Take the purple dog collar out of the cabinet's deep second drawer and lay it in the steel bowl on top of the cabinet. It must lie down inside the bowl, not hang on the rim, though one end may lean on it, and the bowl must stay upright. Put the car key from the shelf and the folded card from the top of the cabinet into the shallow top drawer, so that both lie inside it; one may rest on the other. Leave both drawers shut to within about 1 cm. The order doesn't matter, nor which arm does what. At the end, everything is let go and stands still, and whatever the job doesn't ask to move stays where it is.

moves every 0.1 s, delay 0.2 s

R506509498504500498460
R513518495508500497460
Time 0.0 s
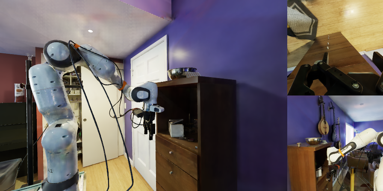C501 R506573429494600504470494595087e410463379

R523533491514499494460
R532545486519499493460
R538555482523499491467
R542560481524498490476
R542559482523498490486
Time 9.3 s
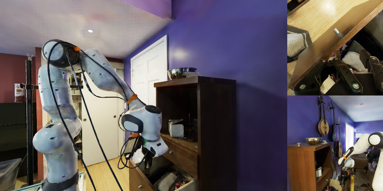C501 R506603397493596528521474594044e420464379

R533509509488518517500
R530508508490516515500
R525507506492513513500
R521505503494510511500
R515503499496507508500
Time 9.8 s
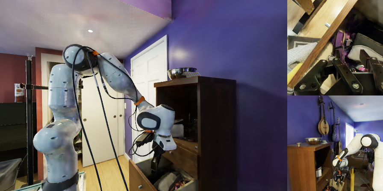C501 R515605402482597516543493590044e433466382

R510501497498505506500
R507500496499503505500
R504499496500502505500
R504498496500502504500
R504498496500502504500
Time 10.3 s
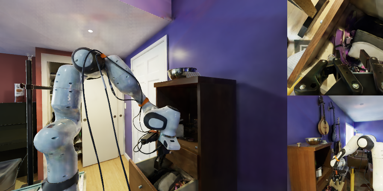C501 R518606403479597514547497588044e438468384

R504499495500502503500
R503500495
R502500496
hold
hold
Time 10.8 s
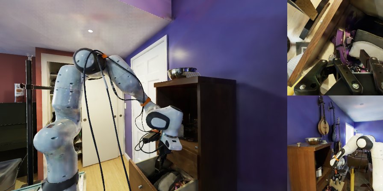C501 R519606402477596514549499587044e440469384

hold
R499499501
R499499501
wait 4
R497511499501496499500
R495523498502493499500
R492544497503488498500
R491562496504485497500
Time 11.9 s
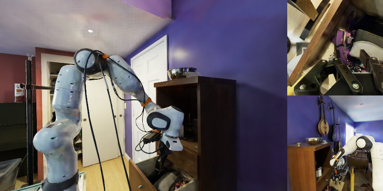C501 R519606402476596514548499588044e442470384

R493571497504487497500
R495574499504491497500
R499564501503495498500
R502555501502497498500
R504543501502499498500
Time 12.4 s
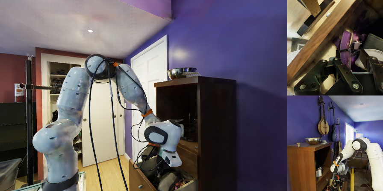C501 R515628400475596513534496594044e452476386

R507535501502499498500
R507530501502500498500
R507529500502500497500
R506528500502500497500
R505527500
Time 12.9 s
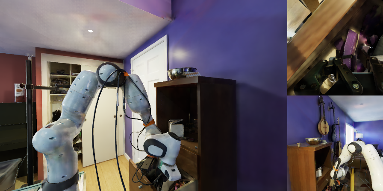C501 R514640400474596513533496594044e461482387

R505521500
R506514500
R506509500
R506505500
R506504500
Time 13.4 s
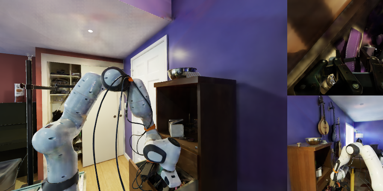C501 R514646401474596513533496594044e465486387

R505505499
R504505499
R502504499
R501503499
hold
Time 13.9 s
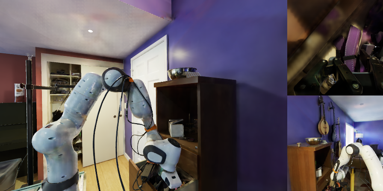C501 R515647400476596514533494594044e466487387

hold
hold
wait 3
R499499500500500500460
R499499500500500500460
R499499500500500500460
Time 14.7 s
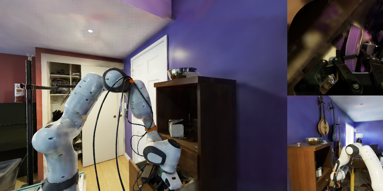C501 R515648400477596514533494594041e466487387

R499499500500500500470
R499499500500500500480
R499499500500500500484
R499489500500500500485
R499480500500500500485
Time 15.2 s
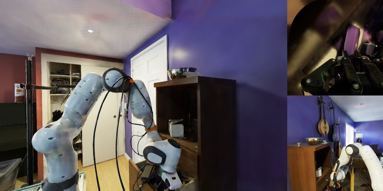C501 R516648400477596515533494594016e466487387

R498467501500500501485
R497456501
R494442500
R492432498
R489417498
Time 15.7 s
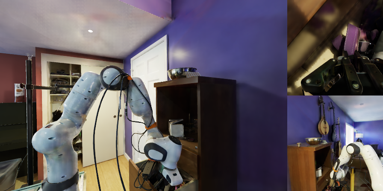C501 R517642401477596516533492594016e462484387

R487407498497501501490
R485399499496502500490
R484396499496502498490
R483395499496504496490
R483396498495505494490
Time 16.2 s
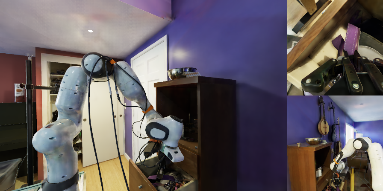C501 R519614403477596516532492594015e445472384

R483396498494507492490
R483396498494508490490
R483397498494509489490
R483398499494509488490
R485398499493509488490
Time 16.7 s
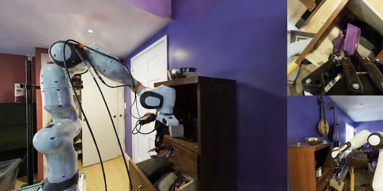C501 R518573404490598514538491592015e415463379

R487398500493510488490
R490397500494510488490
R493398500495509487490
R496399500498508486490
R498399501500508485490
